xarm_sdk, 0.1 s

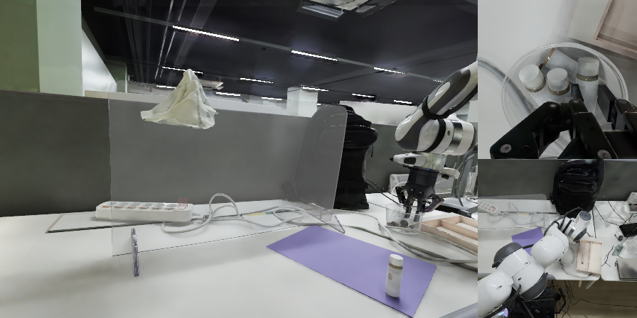R 529 -528 55, 9 4 -99, -99 -10 -10, 24. Camera 47 317 297, 92 -39 -10, -38 -92 5
arm.set_servo_cartesian([528.7, -527.7, 55.3, -174.5, 1.8, -84.1])
arm.set_gripper_position(235)

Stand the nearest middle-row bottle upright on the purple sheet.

arm.set_servo_cartesian([530.8, -530.6, 56.1, -174.2, 1.5, -84.1])
arm.set_gripper_position(240)
